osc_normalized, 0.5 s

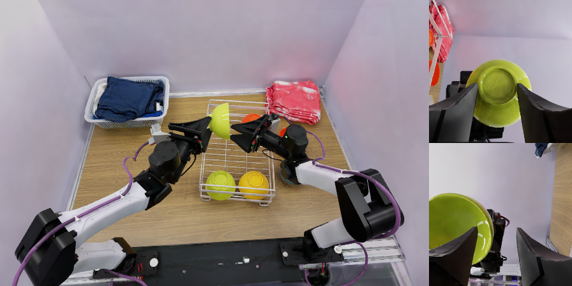R 339 -71 257, 61 79 4, -3 8 -100, 50. L 324 21 315, 92 -39 1, 2 7 100, 52. Camera -134 25 896, 56 -3 -83, -6 -100 0

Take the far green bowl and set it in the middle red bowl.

[-0.026, 0.079, 0.011, -0.002, 0.001, -0.008, -0.18, 0.000, 0.000, 0.000, 0.000, 0.000, 0.000, 0.75]
